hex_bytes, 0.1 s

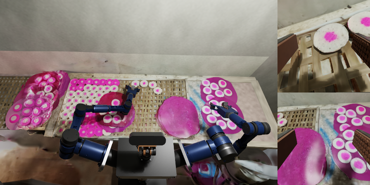R 540 998 503, -2 65 76, 100 7 -3, 75. L -53 1295 855, 11 48 87, 95 20 -22, 75. Camera 1352, 0 86 51, 100 0 0

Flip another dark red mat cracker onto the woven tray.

80080080080080080000E7A27987317E17D1A73002
